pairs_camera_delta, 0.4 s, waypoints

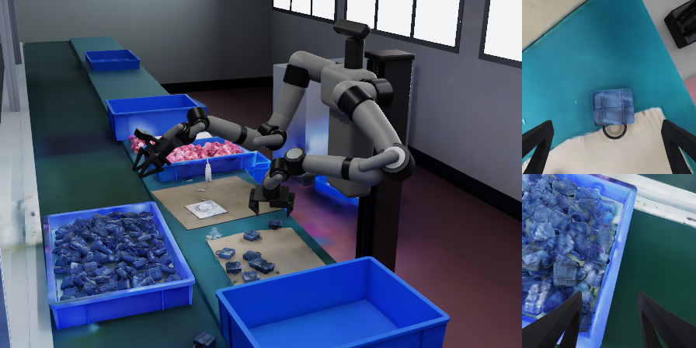R -385 -8 1923, -70 71 -11, -55 -44 71, 46. L 37 122 1892, 6 72 69, 99 5 -13, 89. Camera 841, 0 -94 -34

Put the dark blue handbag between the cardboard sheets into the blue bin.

R: position x=+0 y=+0 z=+0 grip=+1 | L: position x=+2 y=+1 z=+3 rotation rx=+0.0 ry=-0.1 rz=-0.2 grip=-2
